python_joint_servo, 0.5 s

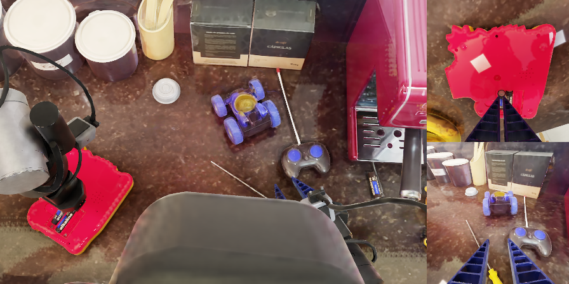R joints 26 -44 28 -140 15 22 -56, 305 -121 69, 83 44 -34, 47 -88 0, 31. L joints -53 83 -56 -131 79 79 54, 257 262 54, 1 0 -100, -47 -88 0, 7. Camera 61 -13 931, 34 2 -94, 7 -100 0
right.servo_j([0.446, -0.766, 0.496, -2.446, 0.255, 0.378, -0.986])
right.gripper.move(0.031)
left.servo_j([-0.924, 1.456, -0.986, -2.287, 1.372, 1.384, 0.946])
left.gripper.move(0.007)

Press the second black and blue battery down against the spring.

right.gripper.move(0.032)
left.servo_j([-0.892, 1.481, -0.997, -2.312, 1.352, 1.357, 0.943])
